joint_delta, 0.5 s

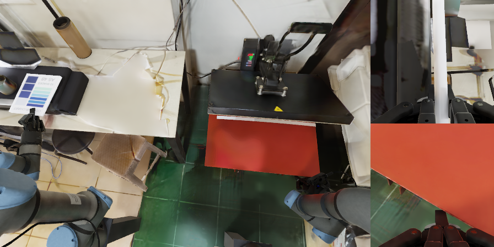R joints -124 -135 -134 15 123 -62, 394 -611 51, 50 31 -81, 53 -85 0, 0. L joints -22 -92 -130 -138 -42 90, 490 681 393, 94 34 0, 0 0 100, 15. Camera 195 -122 1183, 36 12 -92, 14 -99 -7

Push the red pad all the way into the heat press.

R565485603450480572501 L500500500500500500485
